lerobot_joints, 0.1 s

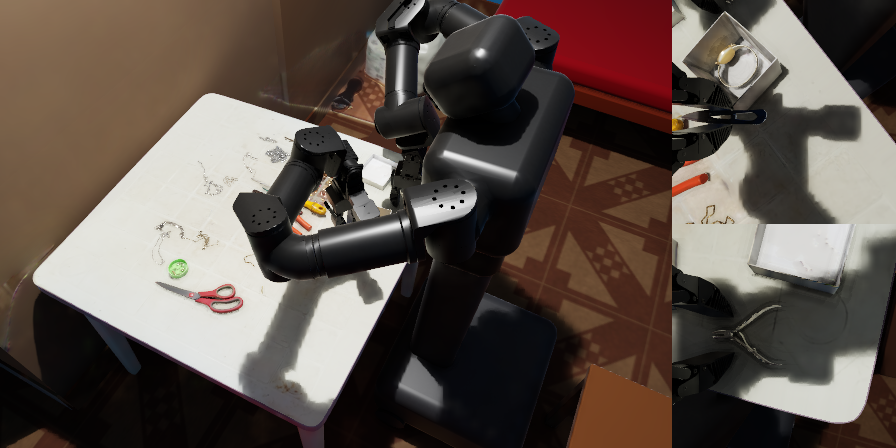R joints -90 -26 118 -135 84 -68 31, 177 -111 11, 0 1 -100, -98 -22 -1, 40. L joints -84 35 -101 -115 -26 -45 -75, 271 68 78, -2 1 -100, 61 80 0, 16. Camera -81 794 1232, 27 -51 -82, -89 -46 0
{"right_j1.pos": -90.0, "right_j2.pos": -25.8, "right_j3.pos": 118.3, "right_j4.pos": -134.9, "right_j5.pos": 84.2, "right_j6.pos": -67.8, "right_j7.pos": 30.9, "right_grip.pos": 42, "left_j1.pos": -83.7, "left_j2.pos": 35.4, "left_j3.pos": -101.1, "left_j4.pos": -115.2, "left_j5.pos": -25.7, "left_j6.pos": -44.6, "left_j7.pos": -74.7, "left_grip.pos": 17}

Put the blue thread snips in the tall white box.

{"right_j1.pos": -90.0, "right_j2.pos": -25.8, "right_j3.pos": 118.4, "right_j4.pos": -135.0, "right_j5.pos": 84.1, "right_j6.pos": -67.7, "right_j7.pos": 31.1, "right_grip.pos": 30, "left_j1.pos": -82.1, "left_j2.pos": 32.4, "left_j3.pos": -99.6, "left_j4.pos": -125.3, "left_j5.pos": -27.5, "left_j6.pos": -31.8, "left_j7.pos": -79.3, "left_grip.pos": 2}
